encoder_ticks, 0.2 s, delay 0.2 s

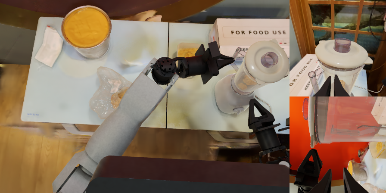R joints 46 -29 -7 123 -108 -6 13, 379 -291 337, 96 29 -2, 2 -12 -99, 17. L joints 9 8 -34 -102 8 22 40, 492 -203 404, 24 -96 -13, -97 -25 1, 5. Camera 160 42 1150, 27 1 -96, 4 -100 0
2566,1714,1964,3452,825,1981,2192,17,2156,2138,1661,882,2134,2298,2507,5

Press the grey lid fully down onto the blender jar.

2540,1783,2017,3299,1044,2092,2283,56,2313,2056,1577,978,2096,2456,2537,7
